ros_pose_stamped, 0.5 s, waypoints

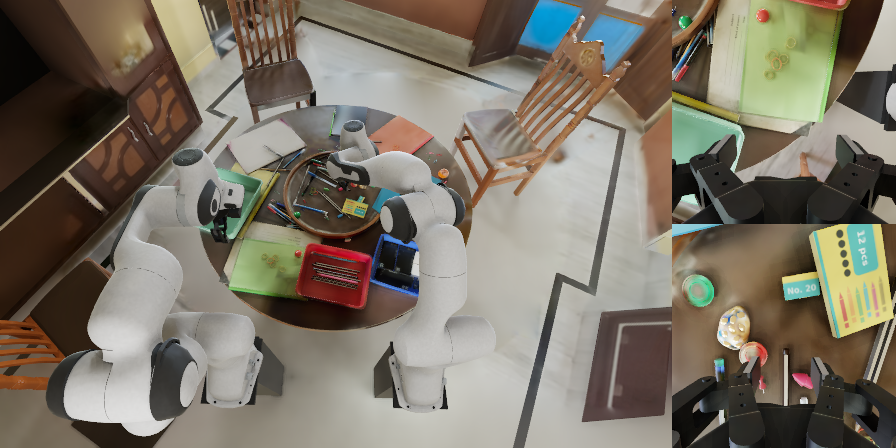R 686 -75 70, 1 0 -100, -80 61 0, 45. L 330 308 309, -1 -3 -100, -100 -2 1, 85. Camera -191 -30 1257, 50 1 -87, 2 -100 1
right_pose: {position: {x: 0.6856, y: -0.0749, z: 0.0701}, orientation: {x: -0.444, y: 0.896, z: -0.001, w: 0.003}}
right_gripper: {position: 0.0450}
left_pose: {position: {x: 0.3297, y: 0.3077, z: 0.3093}, orientation: {x: 0.713, y: -0.701, z: 0.004, w: 0.014}}
left_gripper: {position: 0.0849}

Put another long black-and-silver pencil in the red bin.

right_pose: {position: {x: 0.6847, y: -0.0735, z: 0.0505}, orientation: {x: -0.448, y: 0.894, z: 0.000, w: -0.001}}
right_gripper: {position: 0.0149}
